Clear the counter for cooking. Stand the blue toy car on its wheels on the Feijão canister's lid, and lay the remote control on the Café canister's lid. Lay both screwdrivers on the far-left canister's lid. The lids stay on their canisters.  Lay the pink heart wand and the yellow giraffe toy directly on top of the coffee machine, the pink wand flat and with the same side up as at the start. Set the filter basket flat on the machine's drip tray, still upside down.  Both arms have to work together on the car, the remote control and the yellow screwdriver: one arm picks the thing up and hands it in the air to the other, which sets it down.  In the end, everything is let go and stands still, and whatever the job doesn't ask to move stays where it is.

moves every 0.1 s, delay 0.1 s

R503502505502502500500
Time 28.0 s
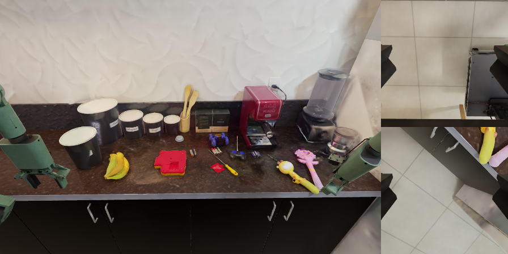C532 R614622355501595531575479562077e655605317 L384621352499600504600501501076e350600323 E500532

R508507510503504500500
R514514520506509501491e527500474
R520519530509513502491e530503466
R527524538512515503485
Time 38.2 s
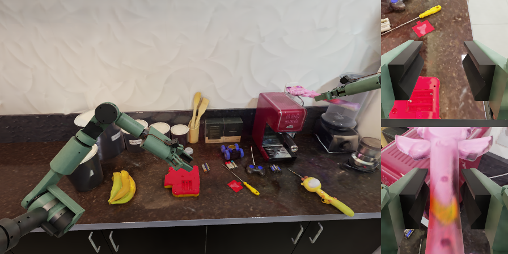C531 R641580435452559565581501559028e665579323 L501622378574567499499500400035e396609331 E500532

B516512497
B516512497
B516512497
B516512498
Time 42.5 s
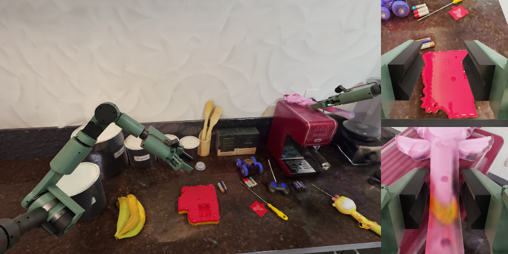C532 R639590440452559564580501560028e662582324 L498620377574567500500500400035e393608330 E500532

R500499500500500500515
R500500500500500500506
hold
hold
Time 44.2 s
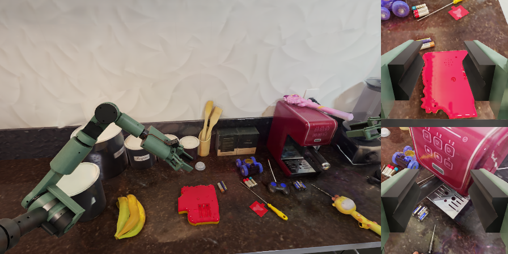C532 R647596391445560558571496571043e680596285 L498620377574567500500500400035e393608330 E500532

R515551461498501501500
R515551462497502501500
R515551462498503501500
R515550462499503501500
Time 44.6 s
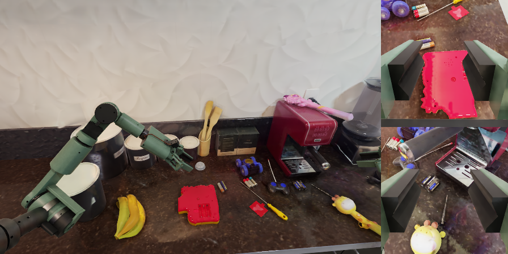C532 R653617375445560558571498570043e677608266 L498620377574567500500500400035e393608330 E500532

R514550462498503501500
R514550462498504501500
R514550461499505501500
R512544465499504501500
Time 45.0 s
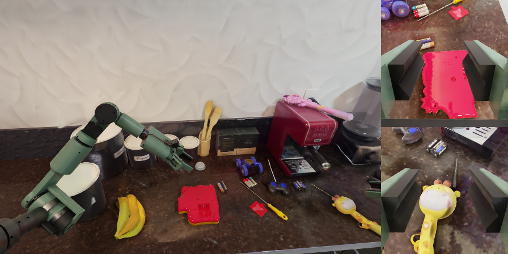C532 R660638359447560560575499567043e670617248 L498620377574567500500500400035e393608330 E500532

R511537470499504501500
R507525480499503501500
R505515488
R502507494
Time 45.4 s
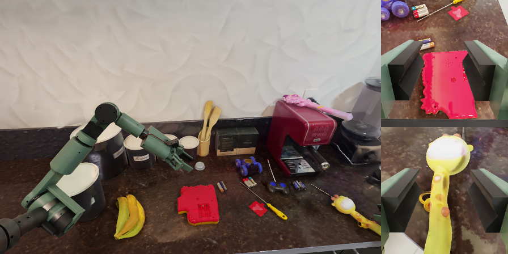C532 R664652348449561561577500563043e663622237 L498620377574567500500500400035e393608330 E500532

hold
hold
hold
R497503501500502500500
R493506503500503499500
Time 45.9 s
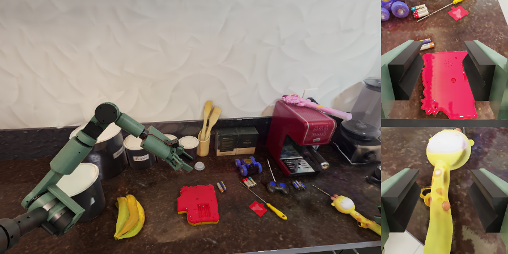C532 R664653348450560562578500562043e661623236 L498620377574567500500500400035e393608330 E500532

R490515507500503499500
R488523510500503500500
R489524510
R491522510
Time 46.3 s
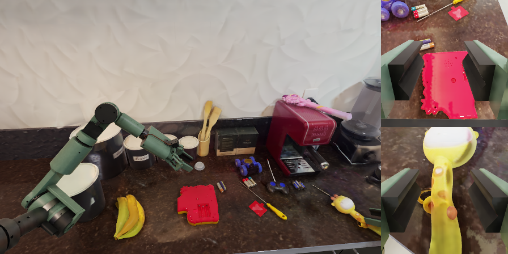C532 R660662351453561564581500559043e656627236 L498620377574567500500500400035e393608330 E500532

R494514507
R497508504
R499504502500500500460
R499501501500500500460
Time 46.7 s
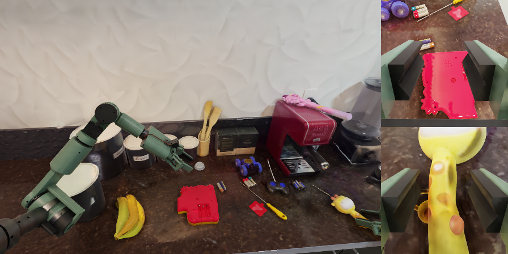C532 R658666353453561564581500559031e654629237 L498620377574567500500500400035e393608330 E500532

R500500500500500500470
R500500500499500500476
R500500500500500500476
R500500499500500500476
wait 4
R500493500
R500487500
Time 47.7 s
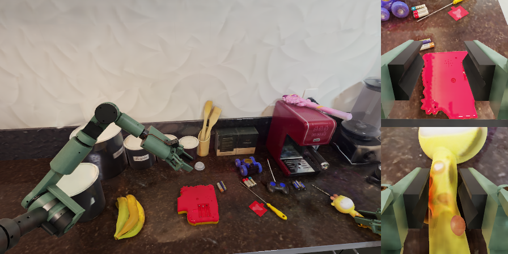C532 R658666353453561564581500559025e654628238 L498620377574567500500500400035e393608330 E500532

R500472504501498500490
R500457509501496501490
R500447515501494501490
R500441520502492502490
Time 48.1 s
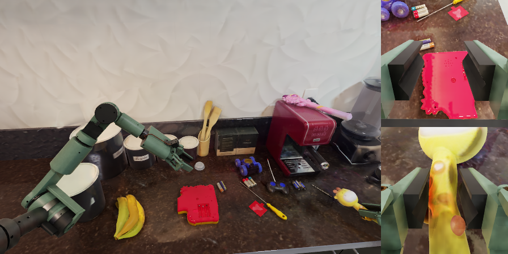C532 R657653355450561562578502562025e660625242 L498620377574567500500500400035e393608330 E500532

R499439522503491502490
R498439522503491501490
R494439523503491501490
R491440524503491500490
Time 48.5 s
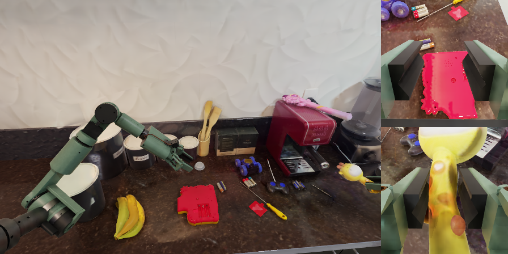C532 R657627364441557557570501572025e672615258 L498620377574567500500500400035e393608330 E500532

R488441525503492500490
R486442526503492500490
R483445530503492499490
R482447533503494499490
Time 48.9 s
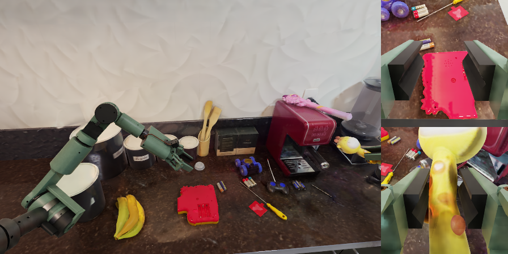C532 R650600377433555550559498581025e679600280 L498620377574567500500500400035e393608330 E500532

R480454540502496499490
R478460546501497499490
R477470551499500499490
R477479555497502498490
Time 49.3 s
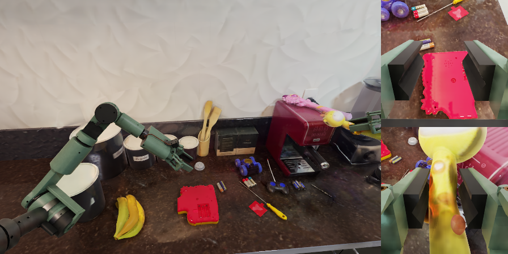C532 R640584396432556547556498583025e676588302 L498620377574567500500500400035e393608330 E500532

R479487551497502498490
R481490545497502498490
R487495530497502498490
R491495518
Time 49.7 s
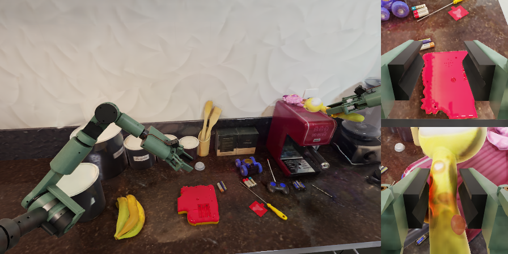C532 R632580415435561546558500581025e668580319 L497620377574567500500500400035e393608330 E500532

R496498509
R499499502
hold
hold
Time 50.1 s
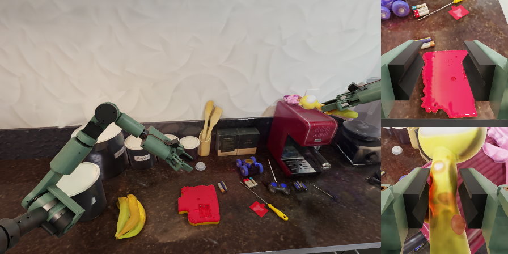C532 R631580416436561547559500581025e666579322 L498620377574567500500500400035e393608330 E500532

hold
R499503501
R498507501
R497513502
R496517503
R497514502
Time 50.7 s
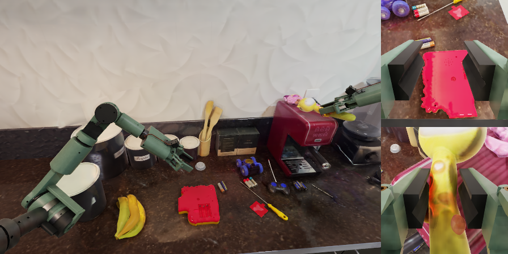C532 R631585417436561547559500581025e666580321 L498620377574567500500500400035e393608330 E500532

R499509500
R500503500499500500514
R500500500499500500514
R499499500500500500513
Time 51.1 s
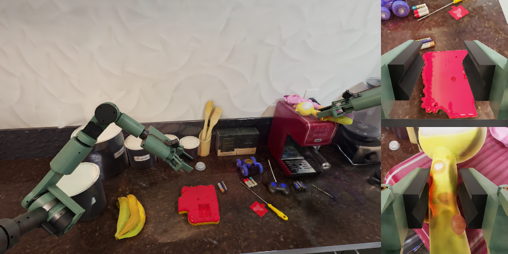C532 R630588418436562546559501581032e666582320 L498620377574567500500500400035e393608330 E500532

R500500500500500500505
hold
hold
R502494498
R505488496
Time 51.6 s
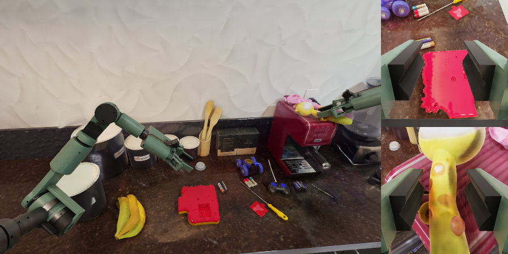C532 R630587418436561546559500581037e666581320 L498620377574567500500500400035e393608330 E500532

R507476488
R508467480499500499500
R491490467496500495500
R473515457492500492500
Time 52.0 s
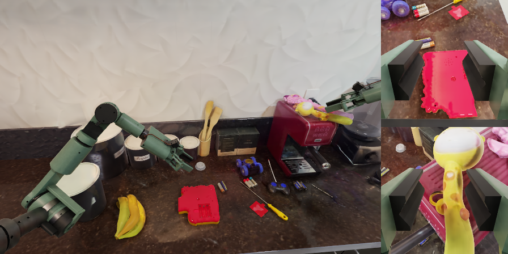C532 R631577409438564546560501580037e668580319 L498620377574567500500500400035e393608330 E500532

R470533456491500491500
R473539460491501491500
R474545464491502492500
R474547467492503492500
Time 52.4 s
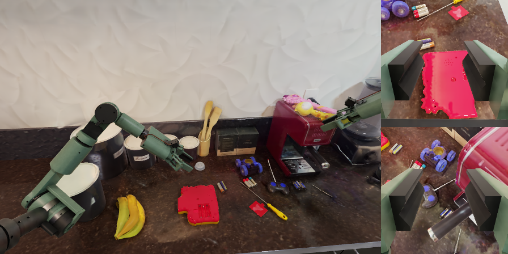C532 R620591393447576537562504579037e669587314 L498620377574567500500500400035e393608330 E500532

R475550469492503492500
R475550472492503492500
R475551472493504492500
R475551473494504493500
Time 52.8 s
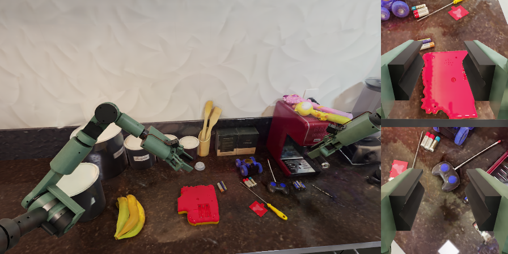C532 R609612379458586530567506574037e666598309 L498620377574567500500500400035e393608330 E500532

R475551473494504493500
R475550472494505492500
R476550472495505492500
R476550472495504493500
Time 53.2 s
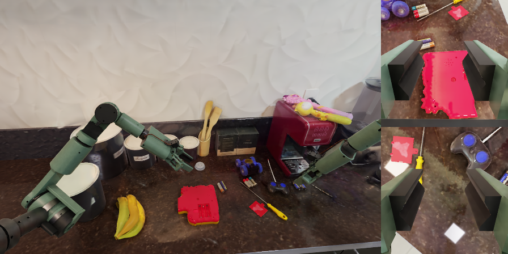C532 R597637366473593524574504567037e659610305 L498620377574567500500500400035e393608330 E500532

R478544475496504494500
R481538478497503494500
R487526485498502496500
R492515491499501498500
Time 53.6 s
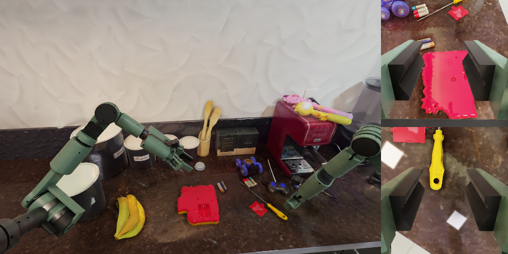C532 R589653357481596521577501564037e654617302 L498620377574567500500500400035e393608330 E500532

R497507496
R499502499
hold
hold
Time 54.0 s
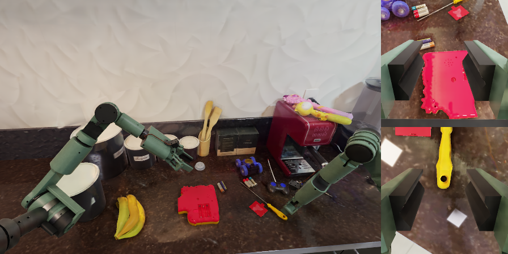C532 R588655356483596520578501563037e652619301 L498620377574567500500500400035e393608330 E500532

R500504500500501500500
R499508501
R498518501499502500500
R498526502
R499525500
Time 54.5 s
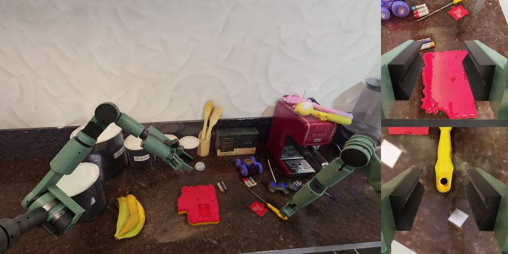C532 R588662356483596520579501561037e652621298 L498620377574567500500500400035e393608330 E500532

R499522499
R500516500
R500509500
R500504500500501500463
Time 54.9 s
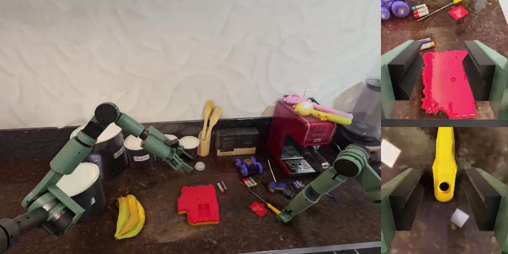C532 R588669356483597520579501561037e652624294 L498620377574567500500500400035e393608330 E500532

R500501500500500500463
R500500500500500500476
R500500500500500500481
R500500500500500500481
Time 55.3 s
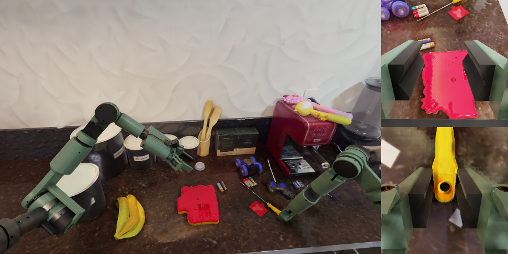C532 R588670357484597521580500560020e652624294 L498620377574567500500500400035e393608330 E500532

R500500500500500500481
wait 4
R499493500 L501504500501500500500
R499486500 L502508499502500500500
R489474504501495500490 L505517498505500500500
R479464509502491501490 L507525497508500500500
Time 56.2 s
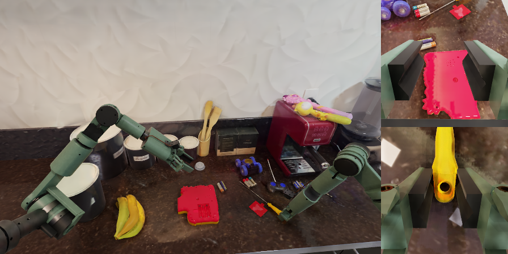C532 R587665356484597519578500562020e649623299 L499624378574567503500505400035e393610328 E500532

R462467516503485502490 L507528495508500500500
R447475520504480502490 L507527495508500501500
R440486521504479502490 L505520496506500501500
R438494521503478501490 L503512498503500500500
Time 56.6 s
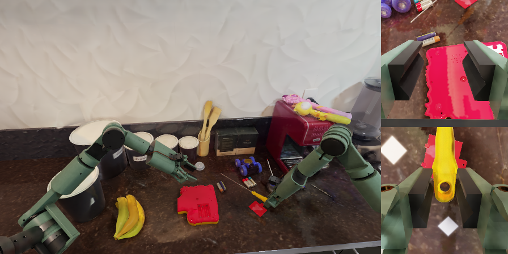C532 R566654364475595519558499582020e637619313 L502634376573567511500516401035e392617322 E500532

R438498519503478500490 L501506499
R438499519505479500490
R438497518506479500490
R437495517506479499490
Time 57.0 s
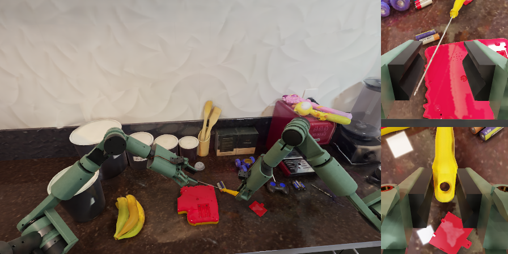C532 R539654371470594515527493596020e620615325 L502636376574567512500517401035e392619320 E500532

R444490514506481498490
R451487510506484497490
R467490507504489498490e467493509
R480492504503493499490e476499501
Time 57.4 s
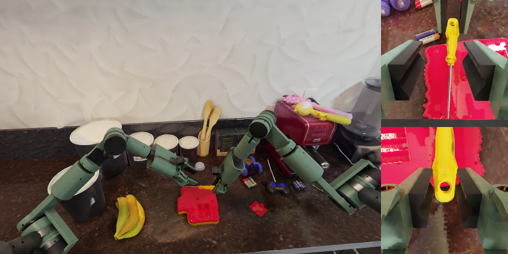C532 R517649376469594516502484599020e605611332 L502636376574567512500517401035e392619320 E500532

R491497501
R498500499
hold
hold
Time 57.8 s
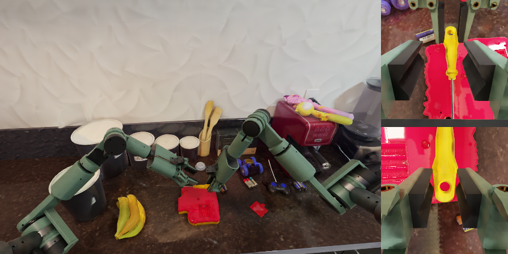C532 R516649376469594516500483599020e600611332 L502636376574567512500517401035e392619320 E500532

L501502497501499500500
L502505494501498500500
L506515496500498500500
L510524499500498500500
L511524501
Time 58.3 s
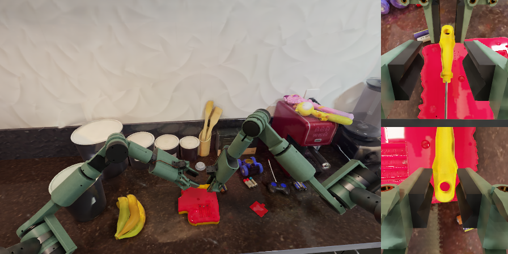C532 R516649376469594516500483599020e600611332 L504640375573566514503518402035e393622317 E500532

L510521502
L507514502
L504508502
L502503501500500500465
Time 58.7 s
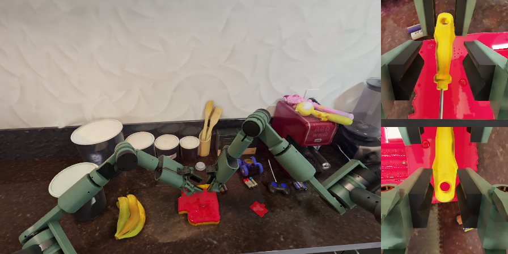C532 R516649376469594516500483599020e600611332 L508648376573567515503518402035e395624314 E500532

L500501500500500500465
L500500500500500500479
L500500500500500500486
L500500500500500500486
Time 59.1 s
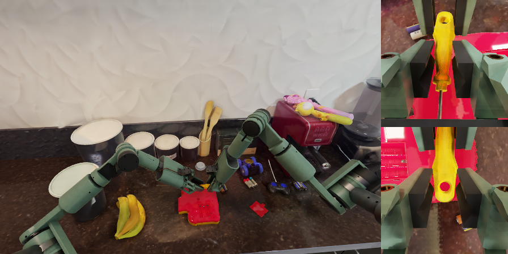C532 R516649376469594516500483599020e600611332 L508648376573566515503518402016e396624314 E500532

L500500500500500500486
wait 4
R500499500500500500517
R500499500500500500517
R500500500500500500515
R500499500500500500505e493505496
R507498500e497507494
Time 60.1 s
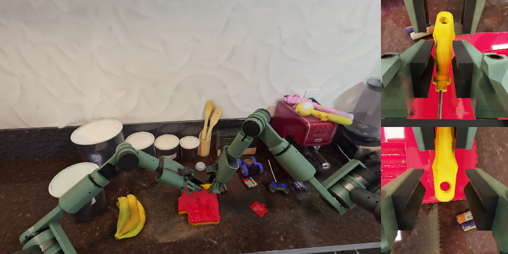C532 R516648377469594517500482598035e601611332 L508648376573566515503518402016e395624314 E500532

R513497499
R529497498499502501500 L494497500
R544497498499503501500 L488494499500499500490
R556505497497507503500 L474487498499497501490
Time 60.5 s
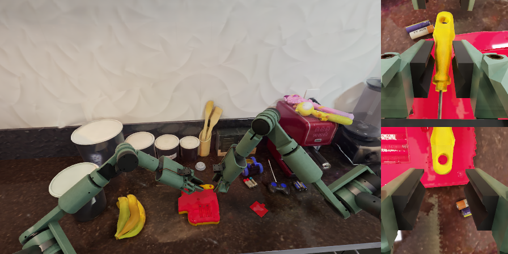C532 R528647376468593516502483599035e608614328 L506648375573567515503518402016e393624314 E500532

R561511496495510505500 L462482498498496501490e471495503
R565512493496512504500e547518468 L452478497497496502490e464493503
R565509491497513503500e546515465 L445475496497495502490
R565508490498513503500 L444473496498494501490
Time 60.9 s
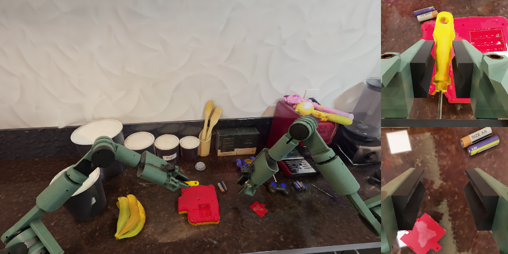C532 R551651374465592516517489598035e626619319 L490639373571569516509514401016e382622315 E500532

R565507490499513502500 L444474495498494502490
R565506490498513502500 L443475496498494502490
R566506489498514502500 L442476496498494501490
R566505489499514501500 L441479495498493500490
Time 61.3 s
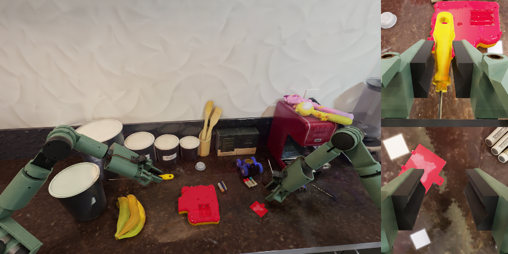C532 R578654370465591520536493593035e646621304 L465628371568571520518511402016e366619313 E500532

R566504490499514501500 L440482495499492499490
R566504492498514501500 L439487495499492498490
R567504492498514500500 L439489495498492497490
R567503497498515500500 L438491495498491497490
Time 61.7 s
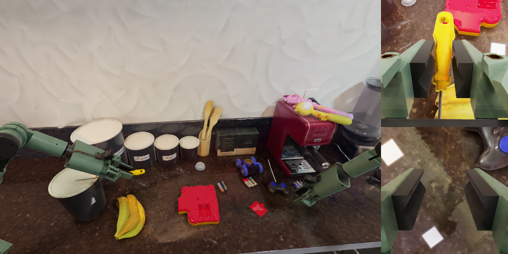C532 R606655366467591526555496583035e662618287 L439620368567569527530508405016e349617304 E500532

R567503502498515500500 L438492495498491497490
R564503513497515499500 L438493495498491496490
R561502523496516499500 L438493495498491496490
R549499530497514499500 L446494494498492497490
